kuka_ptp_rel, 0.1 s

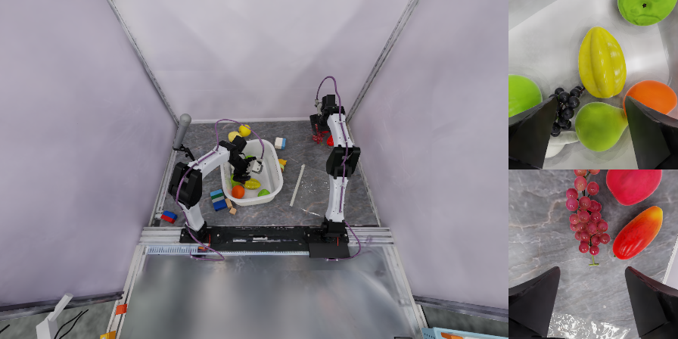R joints -2 138 137 -59 6 -11, 552 -345 126, 49 -12 -86, 9 -98 19, 77. L joints -29 105 78 -55 30 75, 290 83 87, -13 -50 -85, -96 27 -1, 77. Camera -165 11 957, 49 3 -87, 1 -100 -3

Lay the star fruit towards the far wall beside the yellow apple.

R: GRIP(76.3)
L: PTP_REL {A1 -0.11, A2 -0.15, A3 -0.67, A4 0.50, A5 -0.05, A6 0.01}
L: GRIP(75.5)
